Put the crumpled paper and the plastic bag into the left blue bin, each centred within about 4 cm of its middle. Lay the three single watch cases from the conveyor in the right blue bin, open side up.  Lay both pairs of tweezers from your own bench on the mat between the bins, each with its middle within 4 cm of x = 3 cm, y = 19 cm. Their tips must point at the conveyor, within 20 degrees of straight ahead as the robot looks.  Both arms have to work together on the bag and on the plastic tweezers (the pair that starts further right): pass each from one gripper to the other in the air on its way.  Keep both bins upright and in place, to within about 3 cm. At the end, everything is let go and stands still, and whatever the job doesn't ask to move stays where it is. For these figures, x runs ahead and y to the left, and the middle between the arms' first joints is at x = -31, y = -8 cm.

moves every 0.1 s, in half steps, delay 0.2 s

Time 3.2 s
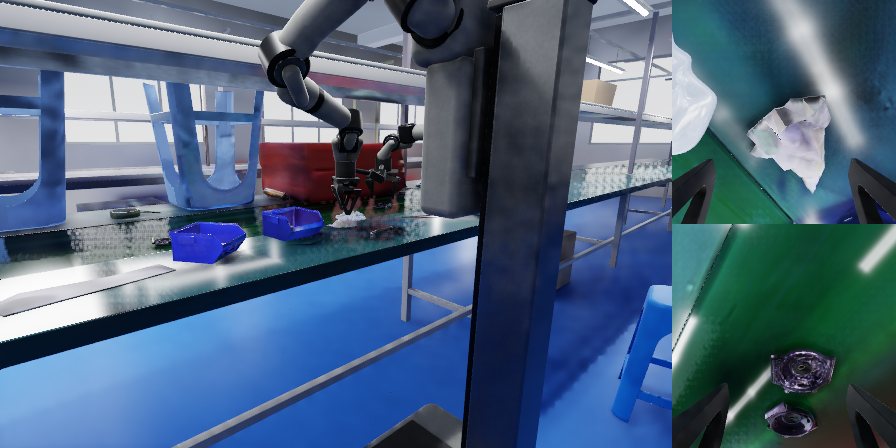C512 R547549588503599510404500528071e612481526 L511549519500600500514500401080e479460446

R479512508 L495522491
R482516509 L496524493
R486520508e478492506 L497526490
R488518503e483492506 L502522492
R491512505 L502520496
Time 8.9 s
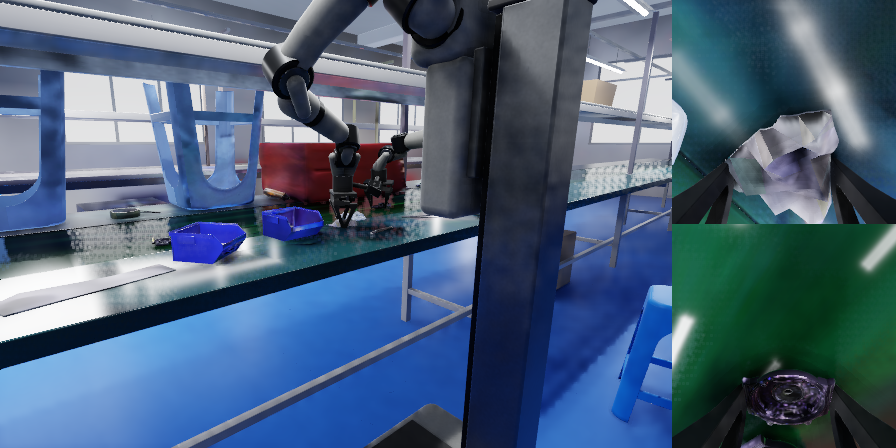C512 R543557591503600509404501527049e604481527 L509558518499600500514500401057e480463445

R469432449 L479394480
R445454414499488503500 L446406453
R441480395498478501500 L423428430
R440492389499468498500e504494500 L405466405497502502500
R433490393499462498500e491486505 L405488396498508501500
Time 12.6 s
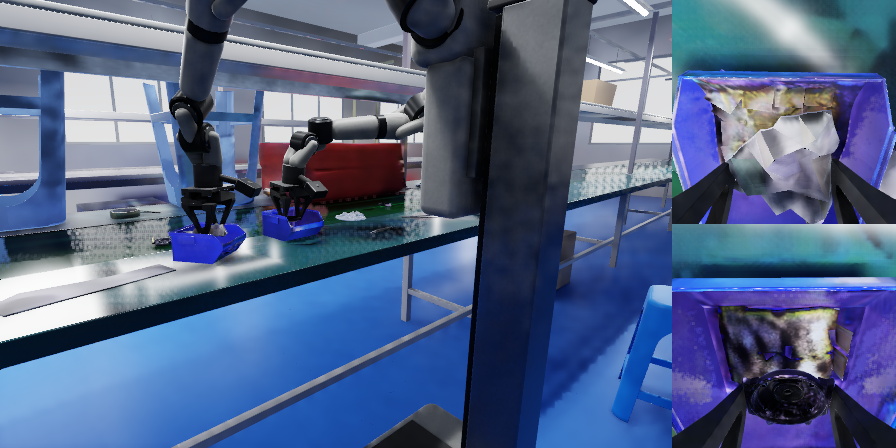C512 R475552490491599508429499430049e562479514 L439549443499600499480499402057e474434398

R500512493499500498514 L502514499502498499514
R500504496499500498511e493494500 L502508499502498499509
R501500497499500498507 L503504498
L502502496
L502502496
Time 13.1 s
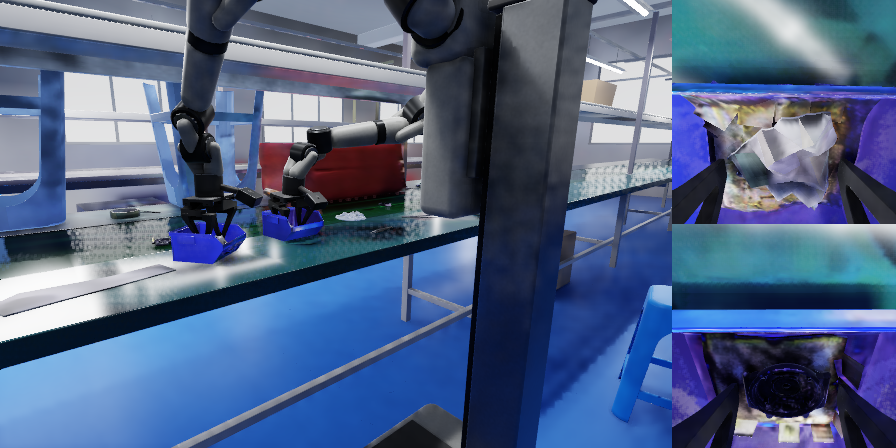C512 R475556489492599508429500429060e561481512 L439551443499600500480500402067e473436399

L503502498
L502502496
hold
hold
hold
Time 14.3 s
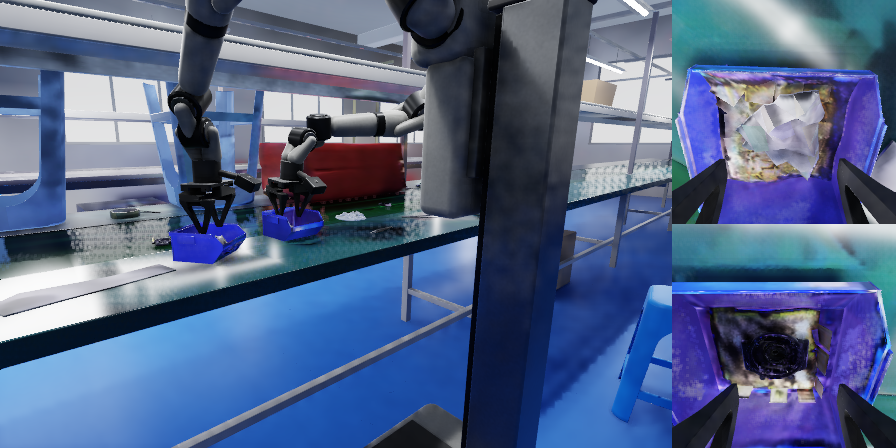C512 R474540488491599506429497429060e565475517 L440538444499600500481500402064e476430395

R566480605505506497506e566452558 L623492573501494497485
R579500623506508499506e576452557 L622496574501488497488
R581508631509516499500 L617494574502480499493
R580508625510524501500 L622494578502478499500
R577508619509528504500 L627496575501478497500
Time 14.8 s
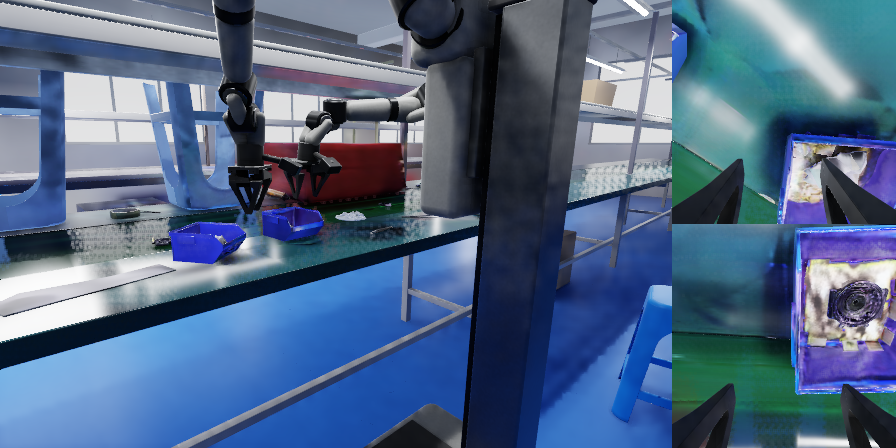C512 R487536510492599510426500433064e576468526 L464536458498600500493500400046e477427395

R578508621511528503500 L627496575501478497500
R580512625511528503500 L629498574500476496500
R579514623512528504500e577498507 L637500571499476494500
R580514620512528504500e574504502 L639504570499478494500
R583522611510528501500 L640504569500480493500
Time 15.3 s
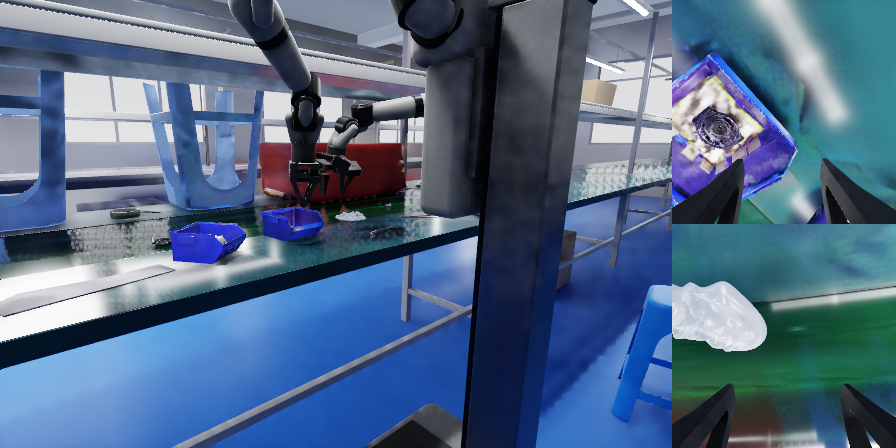C512 R506536543491597521410501456064e596463532 L493536479496600500521501402046e474438410

R585524610509528499500 L640512569500480493500
R579514618511528503500 L639516570501480495500
R584516622511530503500e546506495 L639524570501488495500
R587518616510528501500e541516494 L628530568500492496500
R587524609510526501500 L607530561
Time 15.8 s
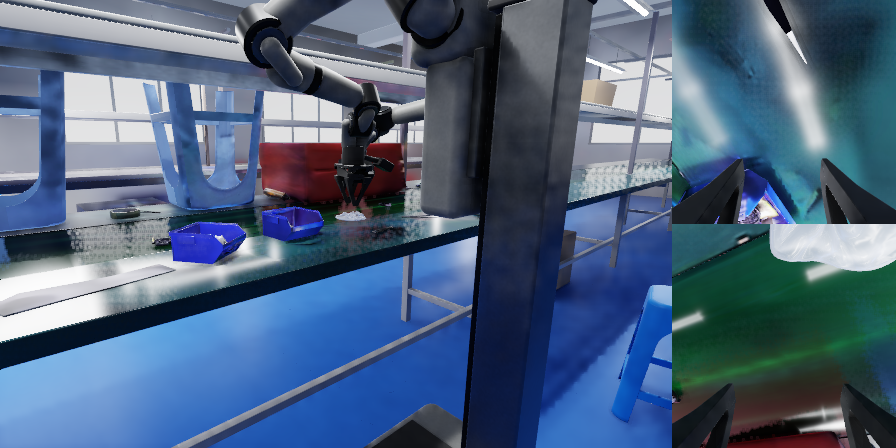C512 R522538568493595530403500477064e607462533 L520540494498600500538501407046e475457433

R588526606509524499500 L591530550
R583520611507520500500 L551534526
R581514615505514501500 L521538508
R569520594502506499500e487522501 L503524498
R549524573e474528499 L501510497
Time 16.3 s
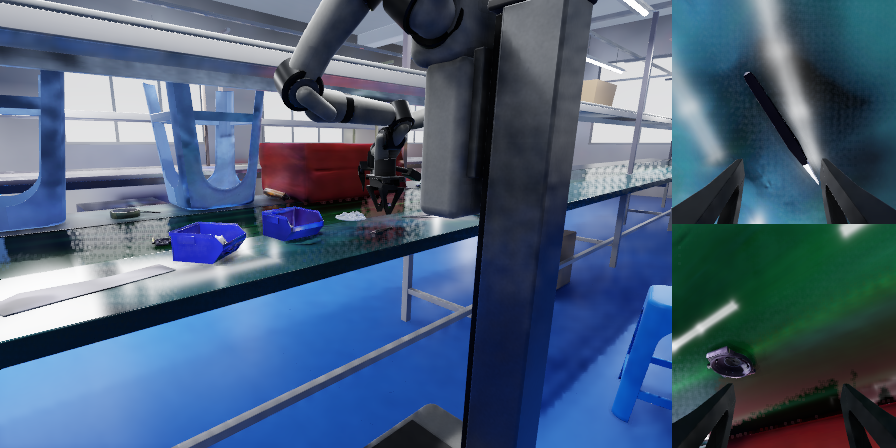C512 R542542597498593537400499498064e611464532 L537548504500600500540500408046e486471450

R514540527
R503552498
R494532490
R499514494 Le500492507
R503504501 Le500492507
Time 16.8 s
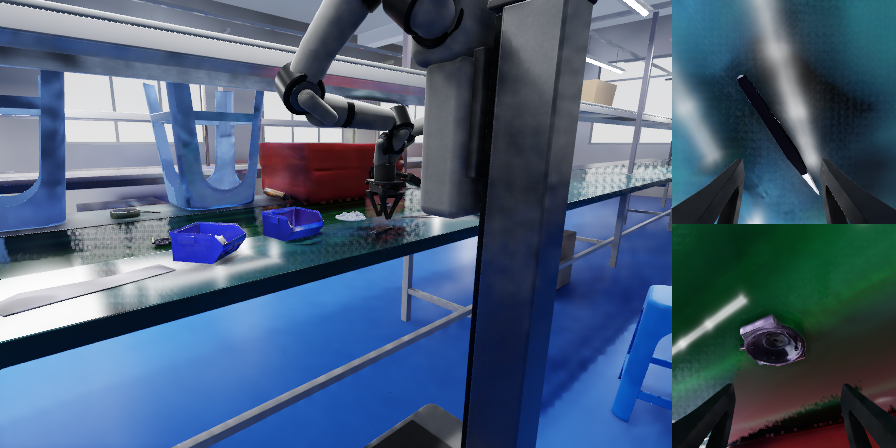C512 R548549607498593537400499498064e607468532 L537549504499600500540500408046e486472449

hold
hold
hold
hold
hold
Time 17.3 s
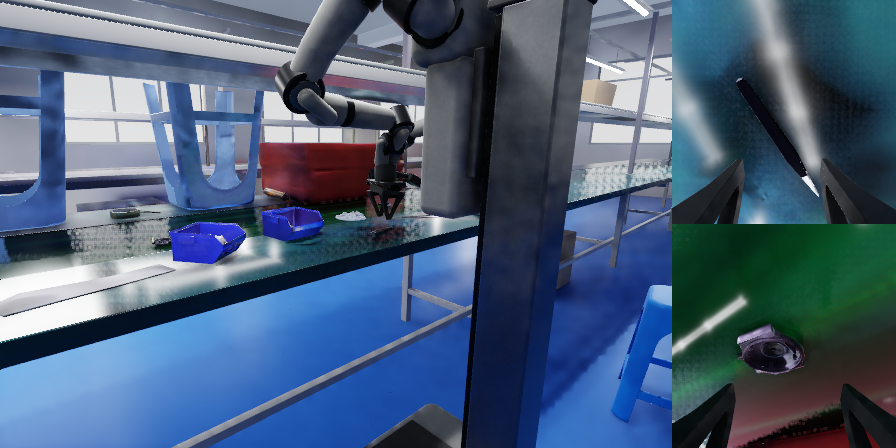C512 R548549607499593537400499498064e607468532 L537549504499600500539500408046e486472450

hold
hold
hold
hold
R505514509 L498516497
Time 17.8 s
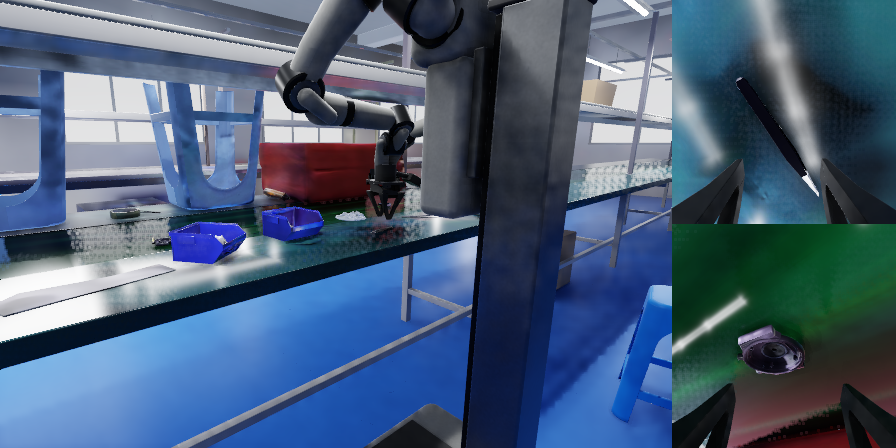C512 R549550607498593537400499498064e605469532 L537550504499600500539500408046e486472450

R511528514 L495532496
R509534511 L495540491
R498532504 L498538492497502499500
R493524500 L498528497
R496518498 L496520498
R499508498502500499492 L502510499502500499492
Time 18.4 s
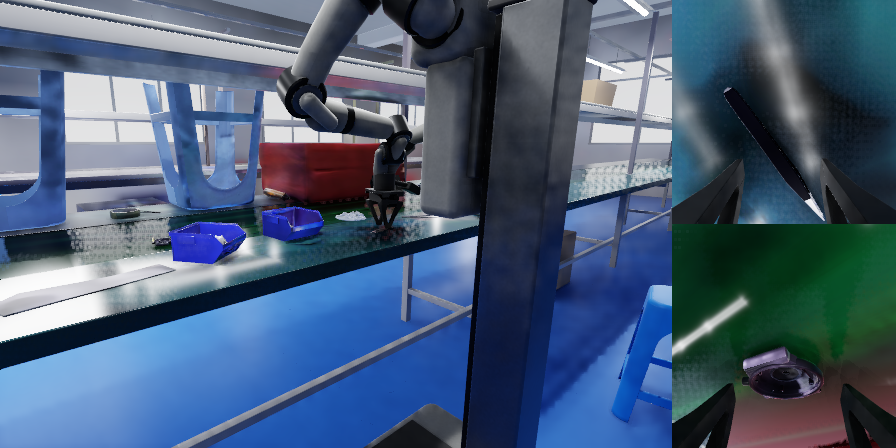C512 R550557609499593537400499498064e602471531 L536557503500600499538499408046e487474449

R502502499502500499492 L502504499501500502492
R503500501502500499485 L499502498501500502485
R504500502500502500485 L499502498500500500485
R504500502502502499485 L498500501500500500485
R503500501501500497485 L498500501500498500486
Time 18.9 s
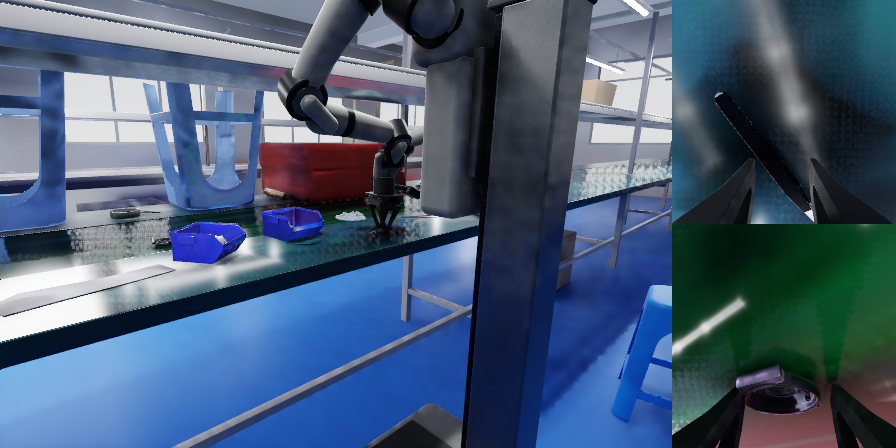C512 R549558609498593537400499497044e601472531 L537558503500600499538499407024e487475449

R504500500499500498485 L498500501500498500488
R503498501500500500492 L499502498500500500491
R503500501500500500492 L500500500500500500493
R504500502500500500492 L500500500500500500494
L500500500500500500495
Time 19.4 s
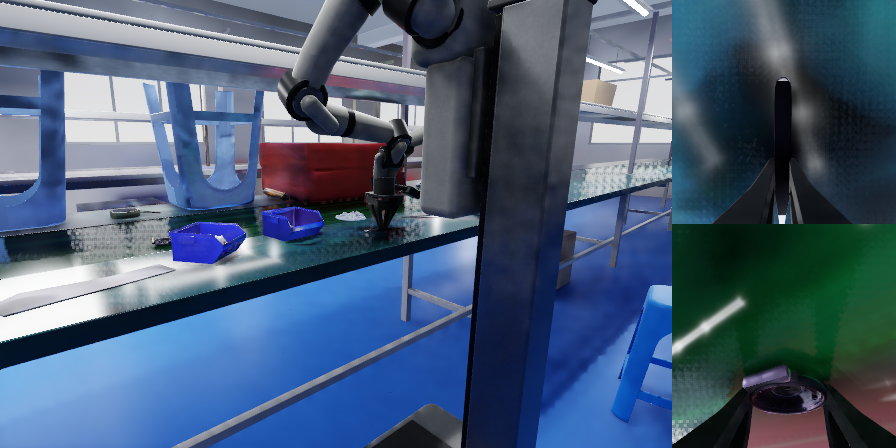C512 R549558609498593537400499498042e601472531 L537558503499600500538500407008e487475449

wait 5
R500490500 L500474500
R499482498 L500448500
R500460500 L471424487502516499492
R501446497 L441420472502530499492
R479440466 L397430453499540503492
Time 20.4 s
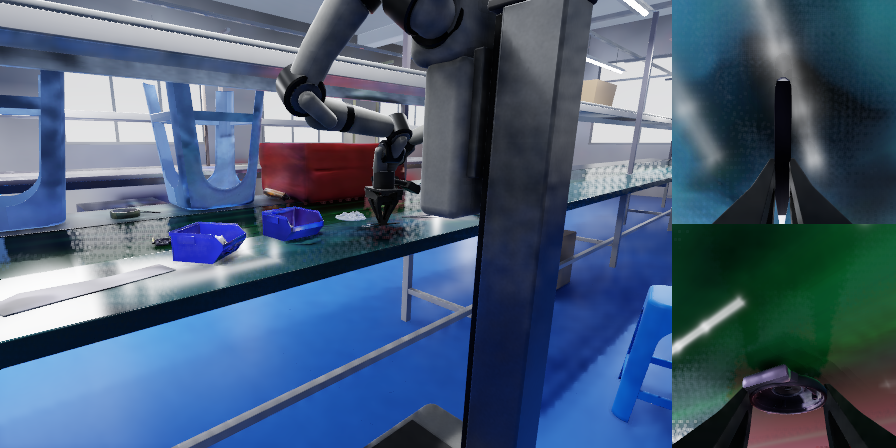C512 R549554608498593536400499497042e605470531 L534548502500600501531501405008e482464444

R459438436 L386438443497546502492
R441458407499490498490 L372452439498550504492
R446482395495482496490e529514490 L370462443500552504492
R449494393495478496490e519524489 L371478438499554503492
R442494393495474499490 L367490438500556504492
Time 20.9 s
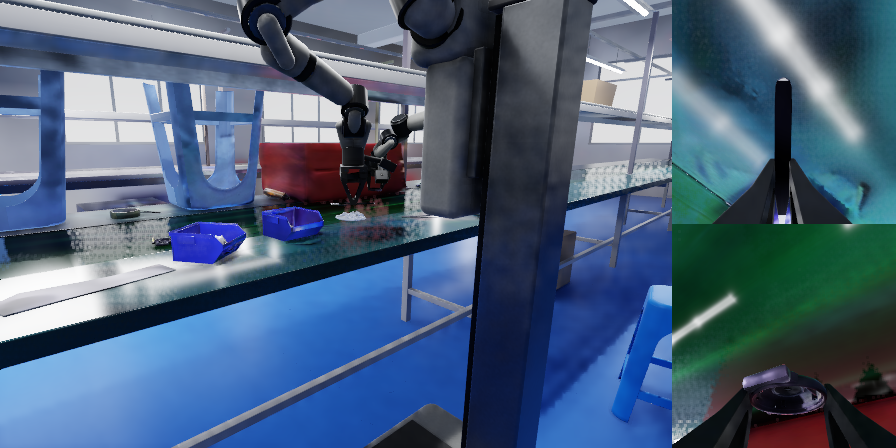C512 R536542590495593537401499489042e612467531 L508536489502600500484501401008e473439425

R437492393493472497490 L359498438500554504492
R436490391493472497490 L367498438499556503492
R428484389495470499490 L369496442499556503492
R423480388496470500490e473536491 L372492447501556502492
R424478394497476502490e467544487 L401518460501544502492
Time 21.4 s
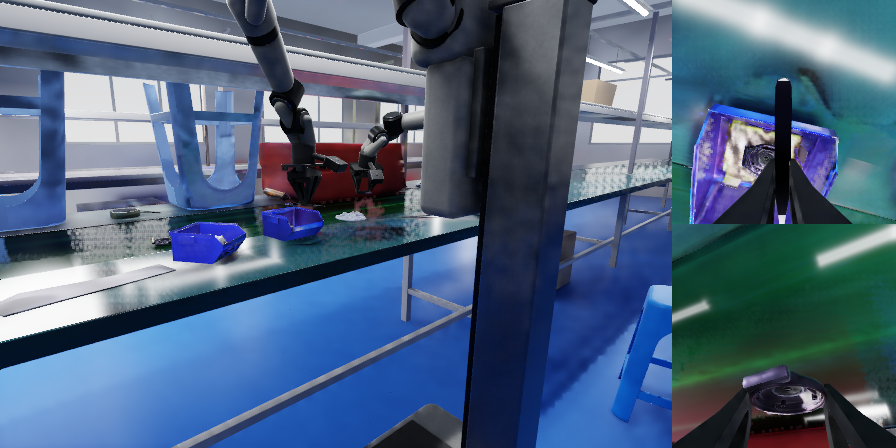C512 R522540563490595530406501465042e611472529 L476537474501600500436500424008e474428412

R425484391497480502490 L427544469501530502492
R439492399497488499490 L475570482499516498492
R442486411498494501490 L506580494498506497492
R457486440 L514572508
R468490454 L507560508
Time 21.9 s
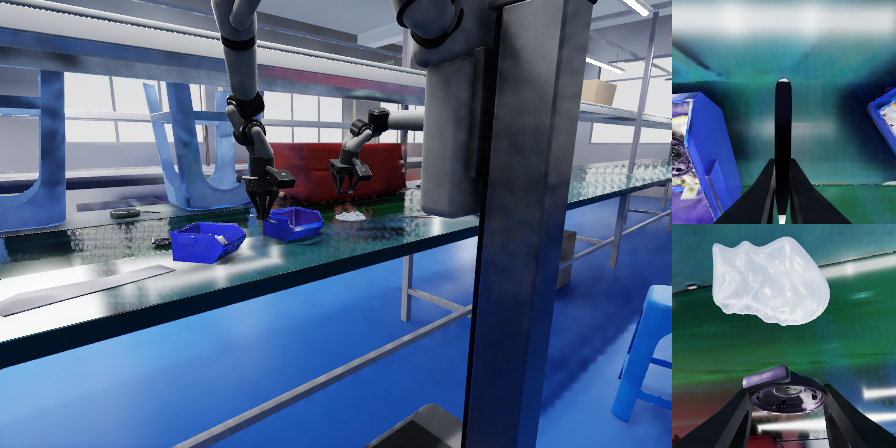C512 R506537540486595526411500453042e604478527 L463549467499600500423499437008e472433414

R485494479 L501540506
R493496488e494482509 L503526505
R498496497e496480509 L501512506502500499514
R498492504 L500504507502500499513
R498494508 L500498507502500499511
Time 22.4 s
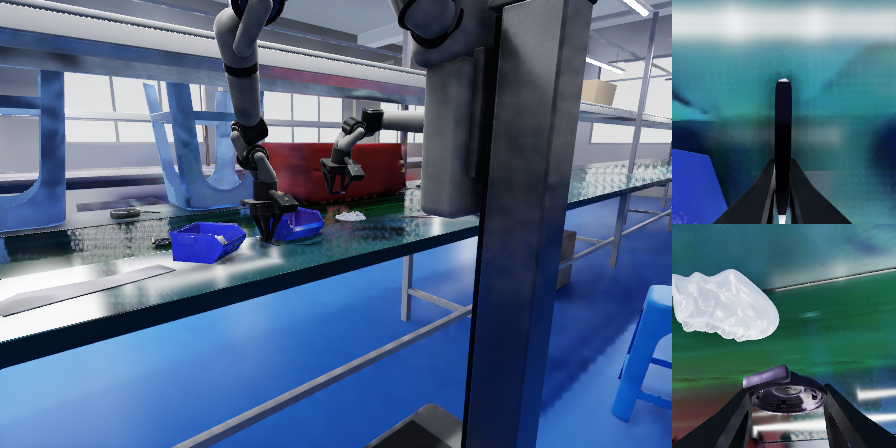C512 R504537535486595526412500452042e601479527 L463557468500600500422500437014e471440418

L500498504
hold
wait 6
R487500478 L500474500
R473500456 L500448500
R448498417500490500490 L501420502
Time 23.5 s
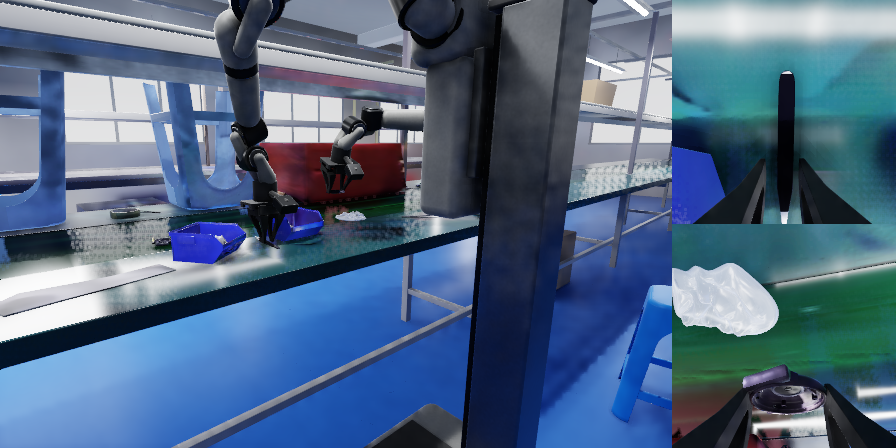C512 R502536534486595526411499454042e597479526 L463555469500600500422500437019e472437416

R432494399504484502490e436516483 L503414498
R424496387505470504490e427508484 L482420494501488506507
R423490392508460505490 L460430496502476511507
R420486394508466505490 L420460492505458520516
R420490383503474505490 L396484495508444525513
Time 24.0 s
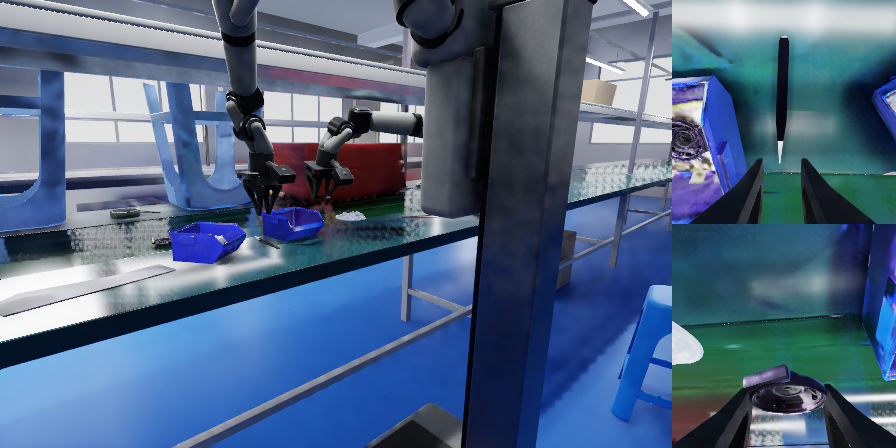C512 R487537509480595525423500437042e584482521 L456537469494600502430497428028e473429412

R431498397502484503490 L383498489508438525520
R444504419503494501490e433504463 L379504482508436525514
R469520453e460498480 L382506483507436526520
R486528481 L386506485506438525513
R492514502 L387520487507438524514
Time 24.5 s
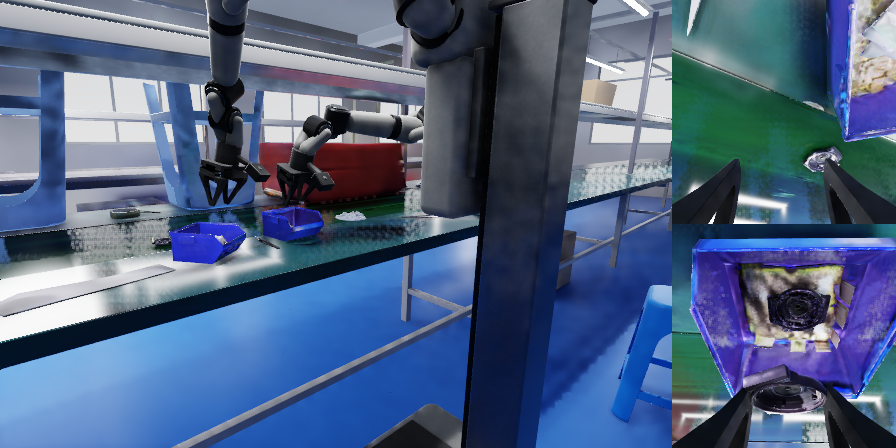C512 R475540489477595523429500429042e571484516 L425535468468595500479493402059e473430411

R497504499 L394534494508440525508
R496496493 L416556492504450519500
R497496495e494480509 L438570493504460514500
R497496495e493476511 L473566498501476506500
R497494499 L501560497499492498500
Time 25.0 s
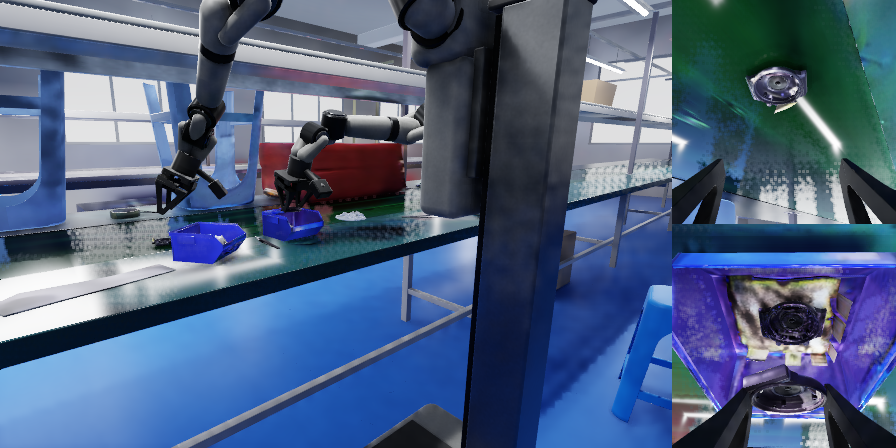C512 R475542490476594524429500429042e569483515 L400543467451587488524500403069e471441418

L507534500
L502512499
hold
hold
hold
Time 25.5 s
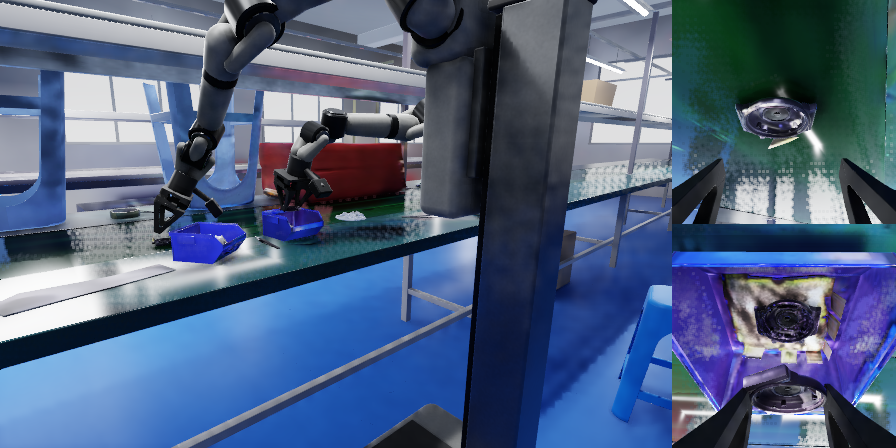C512 R474541490476594525429500429042e568481516 L400549466453587487527500404069e471447423

hold
hold
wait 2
R499522498 L500514504
R498544497 L499530505
R498550497 L505540504
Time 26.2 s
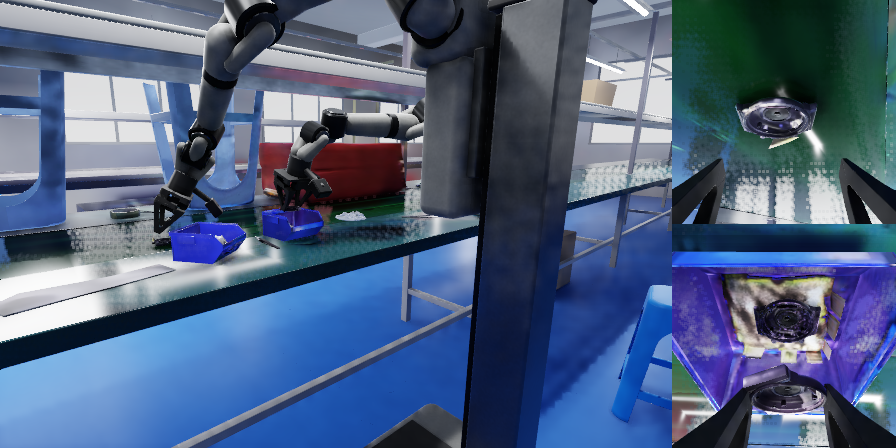C512 R474544490476594524429500429042e568482515 L399550467452587487526500404069e471449424

R499544494 L509544499
R495530496 L506532499
R495522496 L503522498
R496510493499500503514 L502512499500500500492
R499502494499500503511 L502506499500500500492
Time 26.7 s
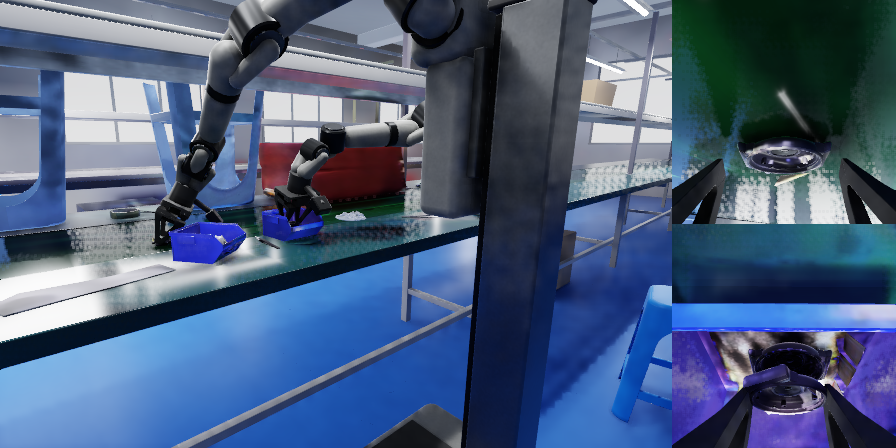C512 R474553490477594524429500430043e568484513 L400557467452587487526500403067e471453426

R498498497501500502508 L502502499500500500485
L502502499500500500485
L502502499500500500485
L501502497500500500485
L502502499499500498492
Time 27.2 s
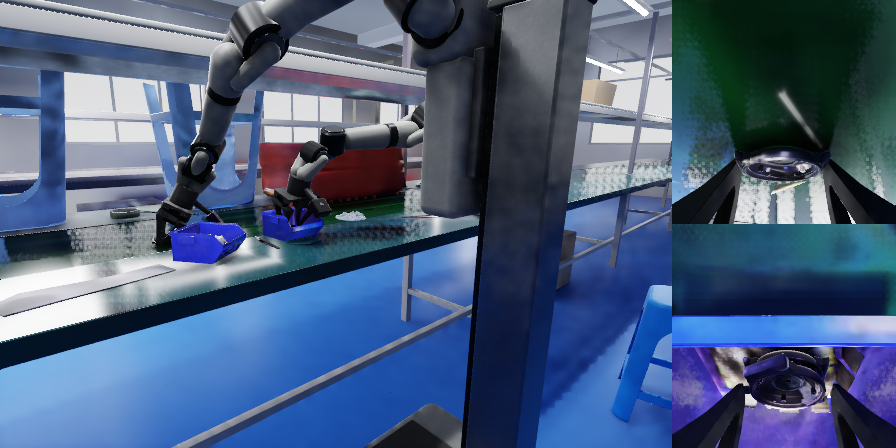C512 R474553490476594524429500430052e568484513 L400557468452587487526500403049e471454427

L502502499499500498492
L501502497500500500492
hold
hold
hold
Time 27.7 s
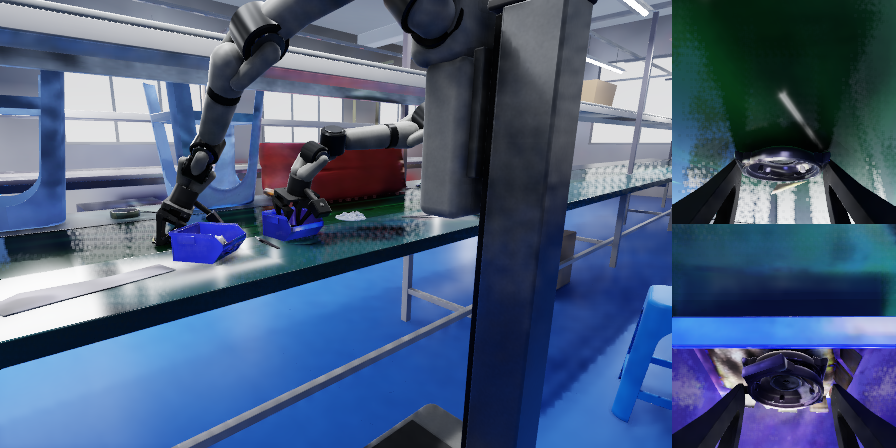C512 R474552489475594524429500430052e568484514 L400557468452587487526500403049e471454427

R500476500
R500450500
R502430503
R504422519
R518444538497526499507 L500492500
R531466551491548501507 L502482499
R547496563488562500512 L504458502
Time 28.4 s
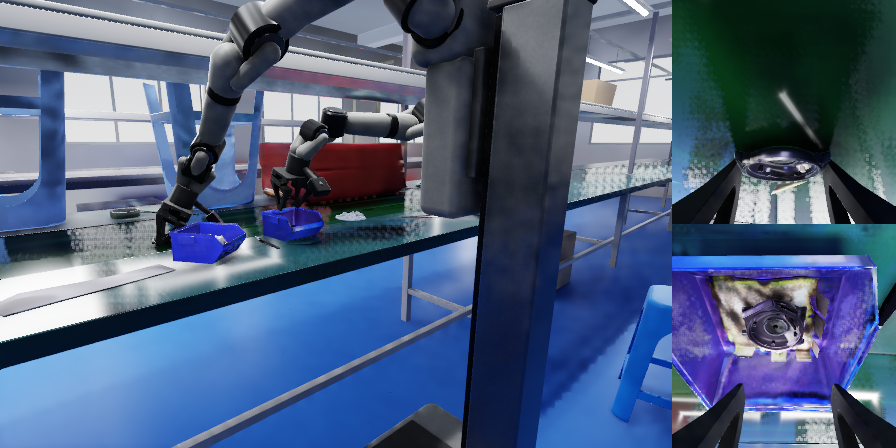C512 R474535491475594525422496437056e571482516 L400557467452587487526500403049e471451425

R554512558487564498508e543504516 L503436505
R551512558487564498512e536496518 L522408517503504501490
R549504562488562500508 L546396521502508499490
R545502559489562502512 L579416530501524497490
R547508558488564500508 L594434536501536497490
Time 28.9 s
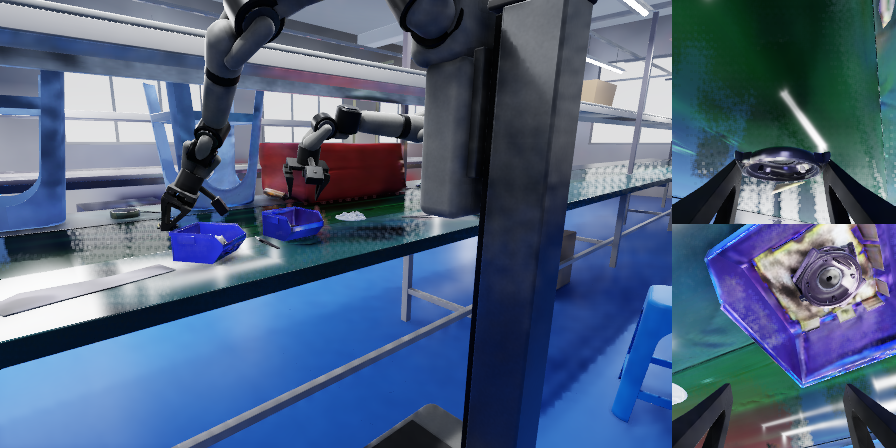C512 R484535504486596524401489489073e579484519 L410542470453588490519499402049e471441419

R549510557488564500511e521492511 L609464537499550494490
R545506559488564503508e516482518 L611480540499556491490
R545508559489562502508 L612486542499560491490
R543510560488562500500 L613486544500560493490
R544516557487564501500e507480515 L616486544500560493490
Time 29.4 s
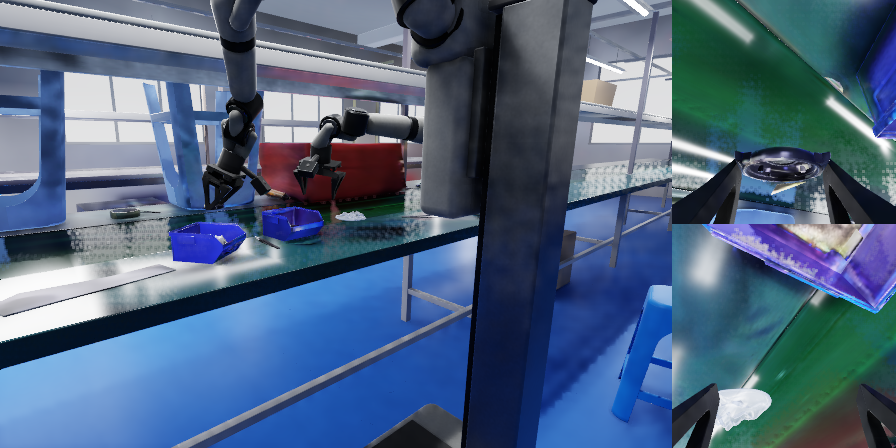C512 R494536516495598519410487541085e583484520 L435537478459591506479497402049e473430413

R545518562488564500500 L617488543499560491490
R544518565489564502500 L617488543499558491490
R543520560489564502500 L622490548500554493490
R549526554486564499500 L604500540500534496490
R548526553486564499500 L585508533501516497490
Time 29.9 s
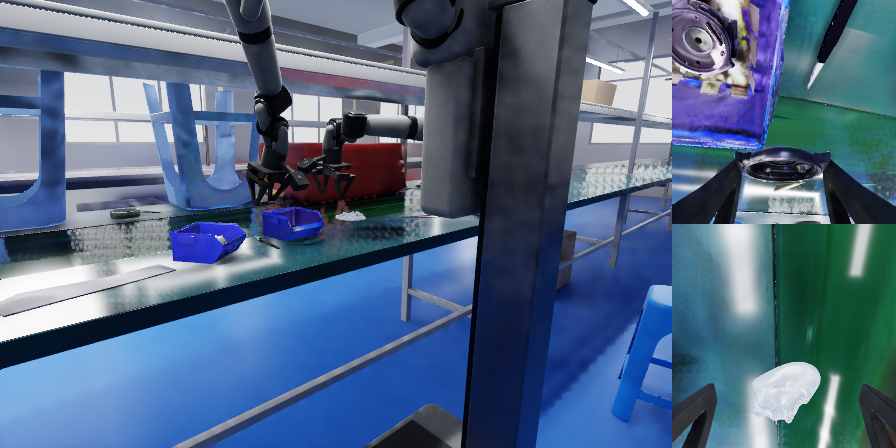C512 R503539530498599510446491584087e584483522 L464537486473594522435499424049e474427413

R541526548488554500500 L546520519e492524514
R534532538488544500500 L523530507e492530510
R522540517491526501500e504512495 L505522501
R512544504496510500500e501512495 L499504503
R504524500 L490494506
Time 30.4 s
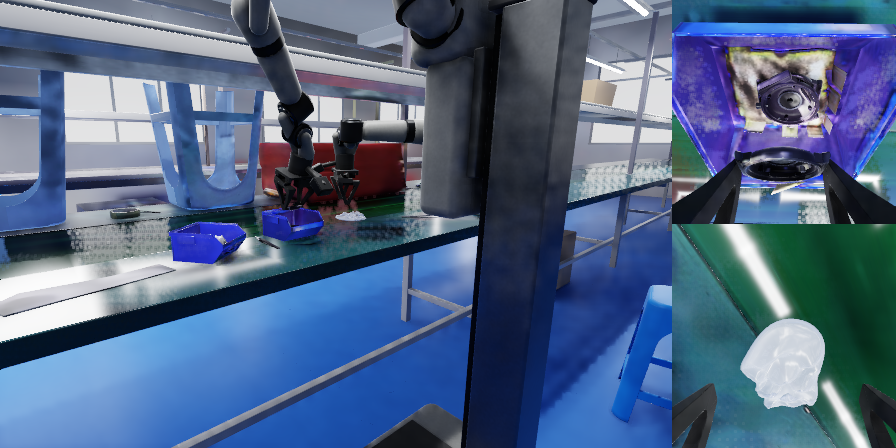C512 R512548539499600500486500599087e585484522 L477542490478594524429501430049e473430417

R501506506 L490494506
R498500504 L490494506
R499500505 L489494505
R499500505 L490494503
R500498504 L493496504
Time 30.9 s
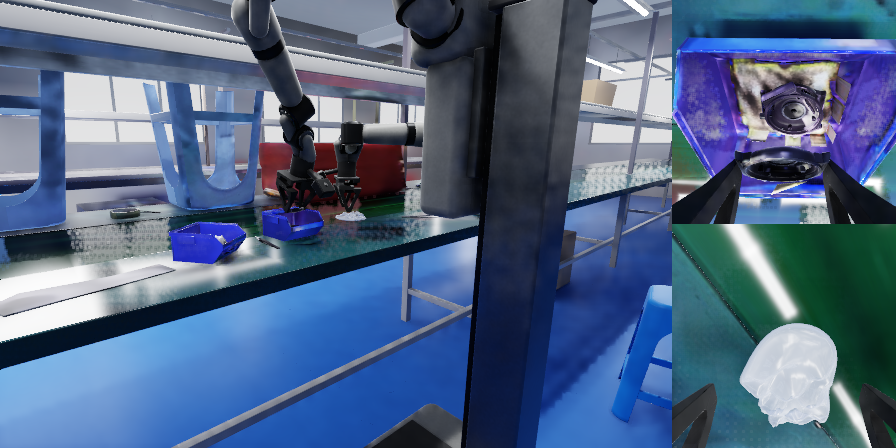C512 R512550539499600500486500599087e586485521 L476542490477594524429501429049e473431417

L497498502
hold
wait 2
R502516503501502497500 L500516493500500500506
R500532504501506497500 L501532486
R498538501 L504542484
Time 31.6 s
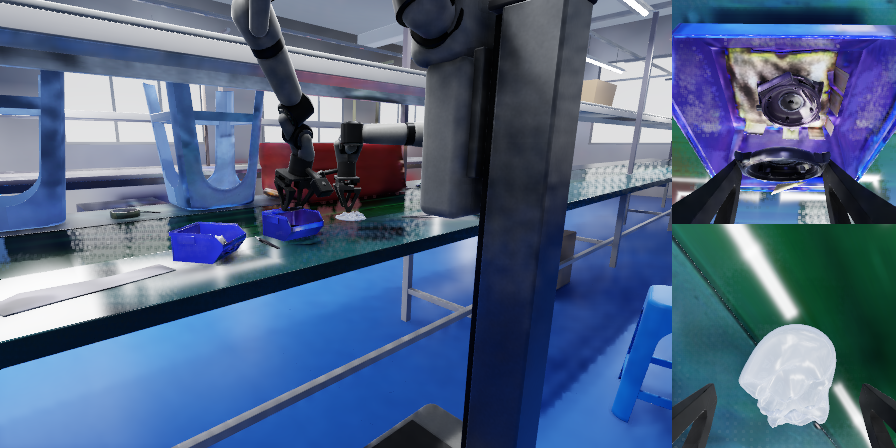C512 R512551541500600501488499599087e585487520 L474542491475593525429500429049e473432418

R497538490 L510544485
R499528494 L510532497
R499520498 L506524499
R497510499501498502495 L506514499499502498514
R497504499501500502495 L505508497499502498510
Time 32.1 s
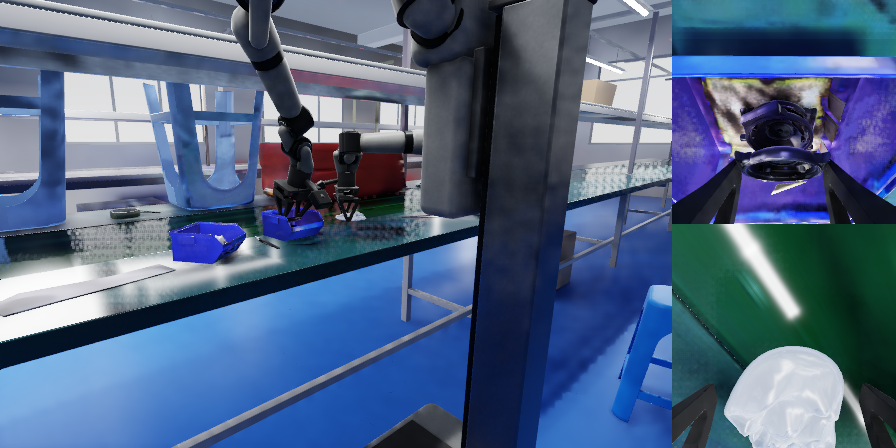C512 R512558540501600499489501599087e584490517 L475549489475594525429500429049e473435419

R499500498500500500492e500494504 L506504499499500498506
R501500497500500500492e499494505 L506504499
R499500498502498499492 L505504497
R501502497500498500492 L505504497
R501502497500500500492 L504504495
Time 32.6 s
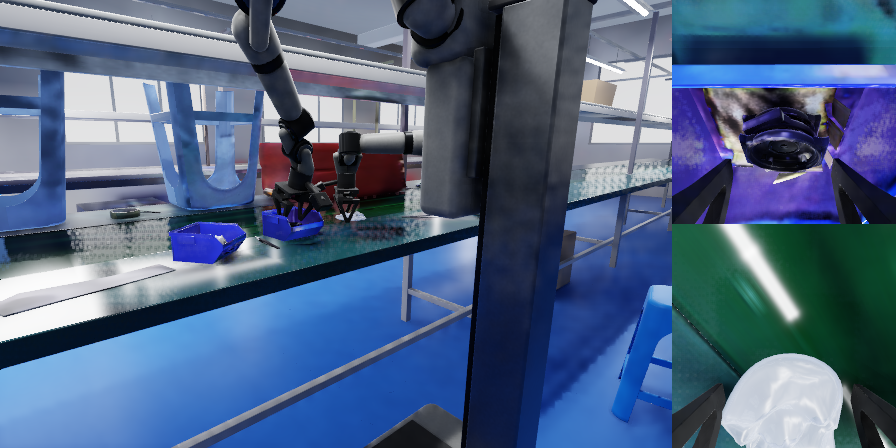C512 R512558540500600500489500599074e584490517 L475549489475594524429500430059e473436420

R501500502500500500492 L502502496
R502500499500500500492
R502500499500500500492
R501500502500500500492
R501500502502500499495
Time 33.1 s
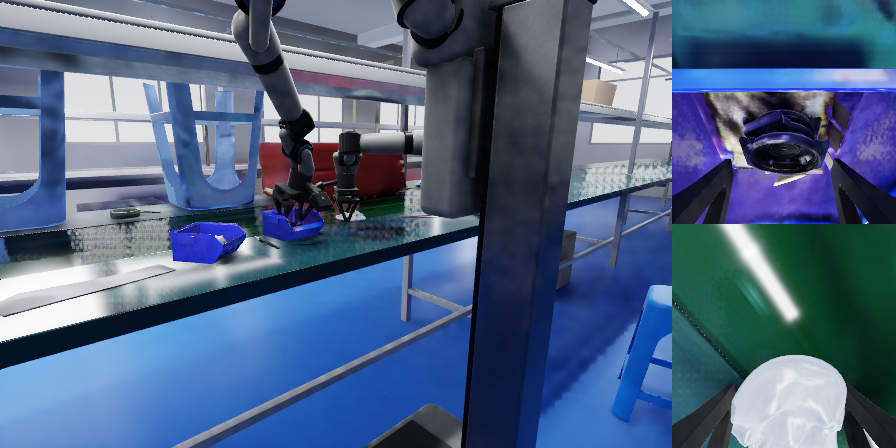C512 R512558540500600500489500599063e584490517 L475550489475594524429500430059e473436420

R502500503502500499495
R500500500500500500506
hold
hold
hold
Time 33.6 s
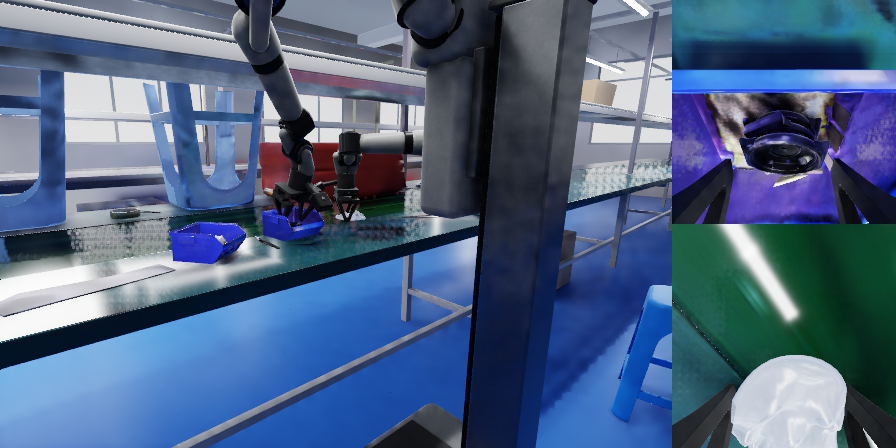C512 R512558540500600500489500599063e585489518 L475550489476594524429500429059e473435419

R500474500 L503476501
R500448500 L503450501
R495430484497490518500 L502422503503500493500
R491426470496482535500 L500412504504496488500
R506452447490476546500 L511436507508488467505
R514476438490472548500 L527462509511486449505
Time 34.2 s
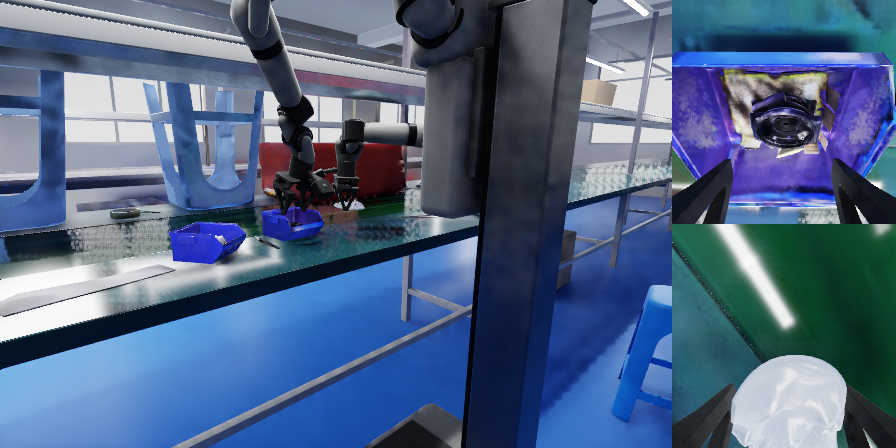C512 R509543536482598499479497598063e595492516 L477537488484596524431507428060e473430415

R513482429489472551500 L531484500510484440507
R508480425487470552500 L518492491508480439500
R507478426488470554500 L519490496506480440506
R507476426488470554500 L523486500508480439500
R506476424485470553500e564522412 L525488499508482439506
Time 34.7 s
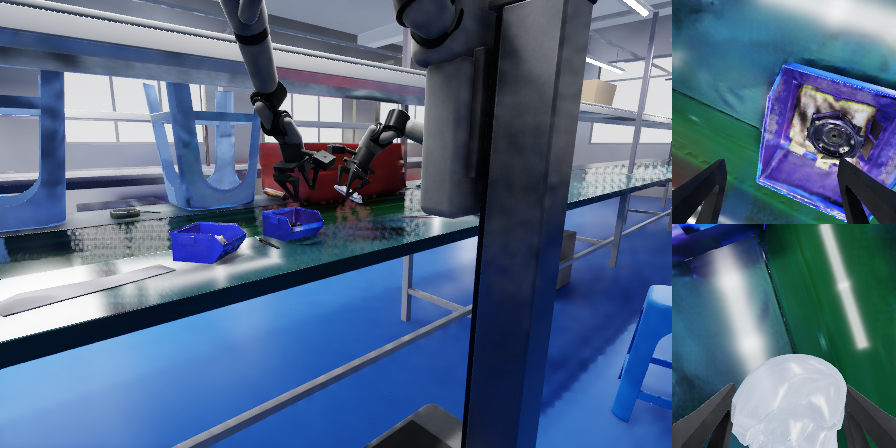C512 R509534523443581484459489590063e616504501 L486531490527591532452541422068e473430411

R503472428488470554500e551512427 L523490495508482439505
R503468432489472556500 L523490500508482439507
R503468432488472554500 L529490501507482438505
R502470438488472554500 L533488504507482438506
R500462442489472556500 L532488502508482439500
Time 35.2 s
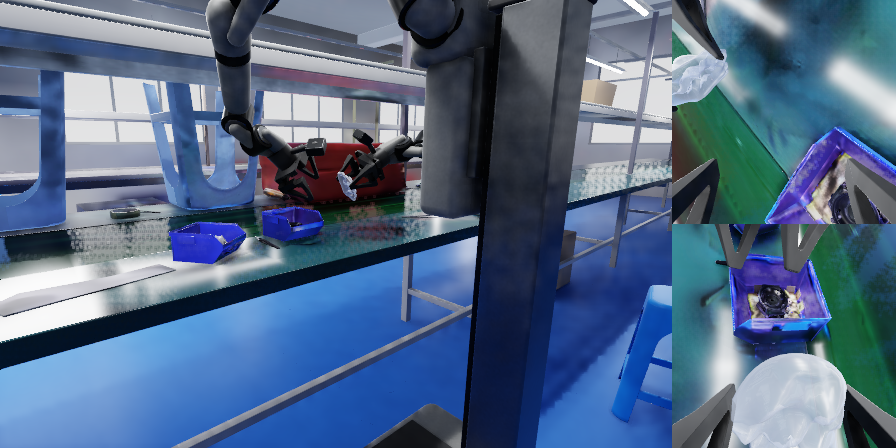C512 R509525504419538456444469577063e628509482 L494526489568557546500563422079e471442412

R499466452491476547500 L530488503508482439506
R499472456493478542500 L528490504508484439505
R498476462495482534500 L525492503507486446505
R498480473497486525500e480506510 L524494504505488455500
R498486485499490514500e488502512 L516494504504490465500
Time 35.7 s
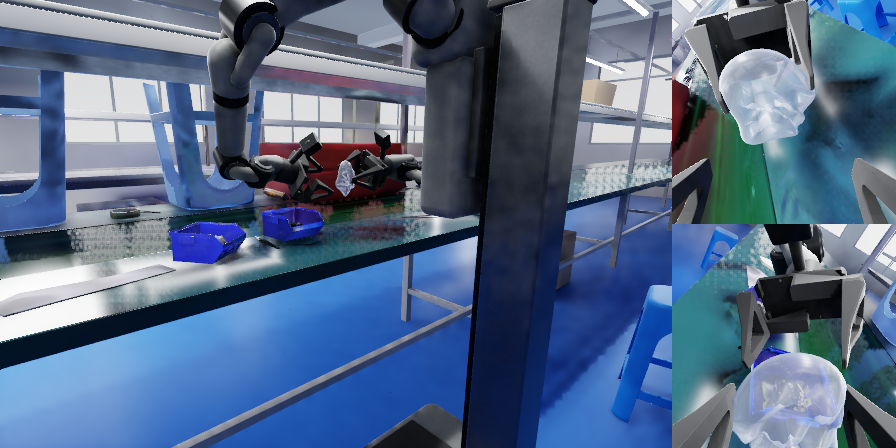C512 R509518492420503440446452569063e626511477 L501522490579515559543557429086e472455414

R499496498 L514496503504492472500e508538498
L509500499501496486500e506524494
L503504498
hold
hold
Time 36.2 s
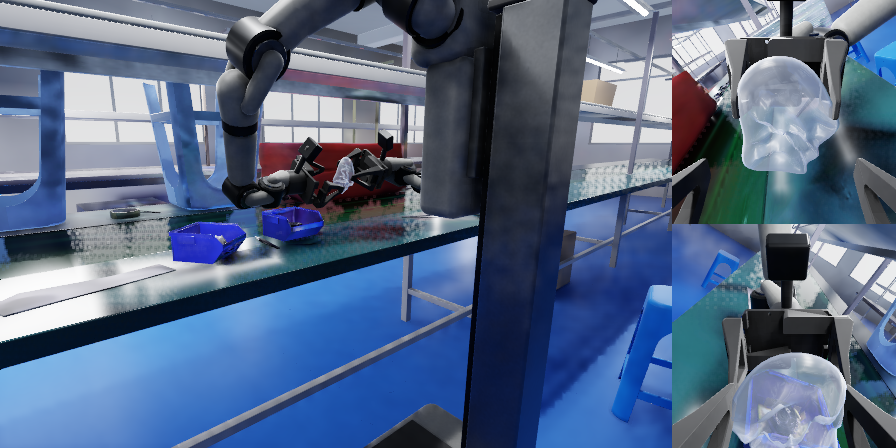C512 R509517491422500438446450568063e624511478 L503522490577500564555550433087e473463414

hold
hold
hold
hold
L513502513
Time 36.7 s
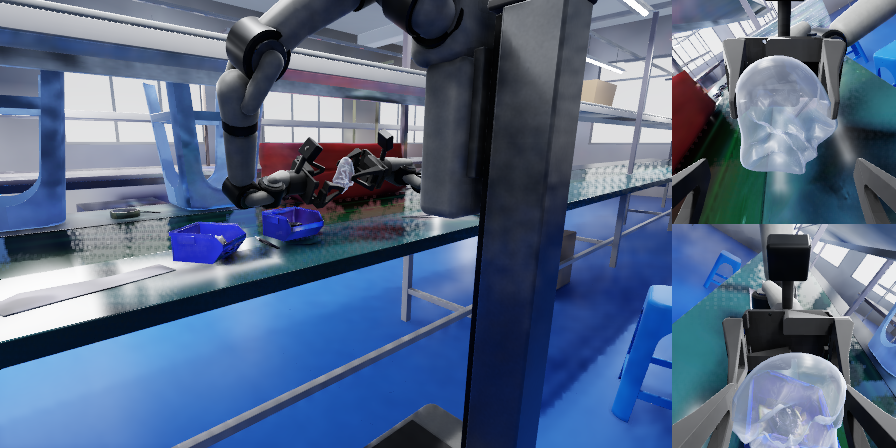C512 R509516491422500437446450568063e624511478 L503522490577501563555550433087e473463415

L526506524499500498500
L535504528
L538500528
L534500521
L531502516
L523502507501502497495
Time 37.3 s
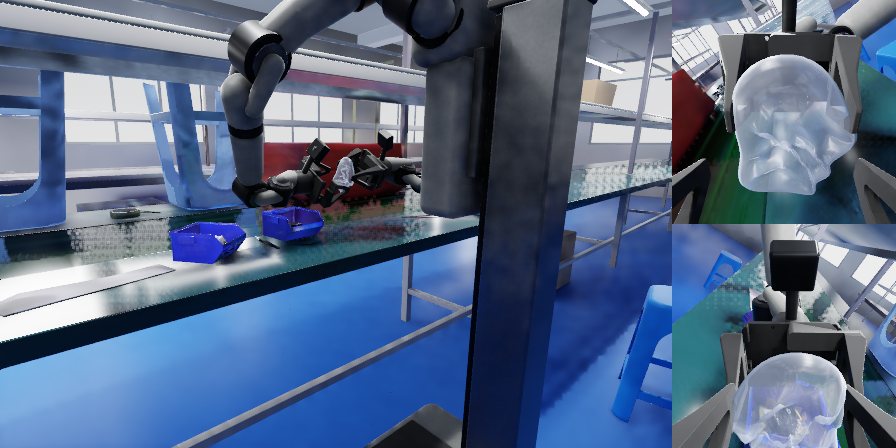C512 R509516491422500437446450567063e624511478 L508522496577501564555550433087e473464416

L515500502501502497495
L511502498499500498492
L509500499499500498492
L507498500502500499492
L505498501502500499492
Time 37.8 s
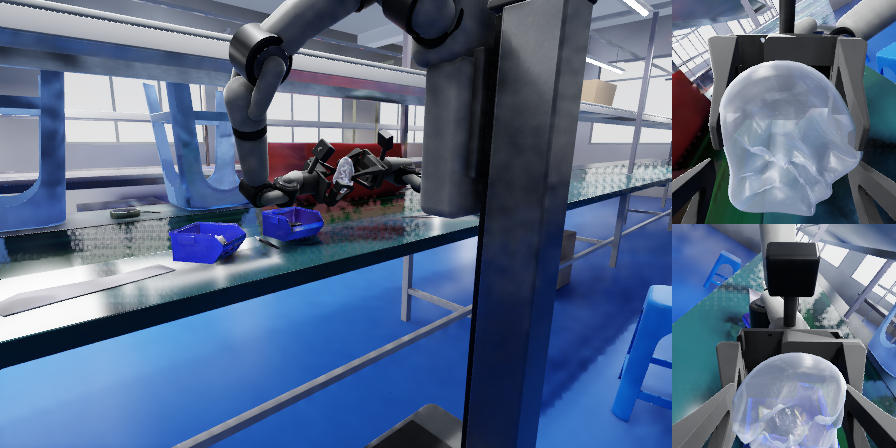C512 R509516491422500437446450568063e624511478 L510523497577501563555549432076e473465417

L503498501502500499492
L501498502500500500492
L499498503500500500492
L501498502500500500495
L501498502500500500495
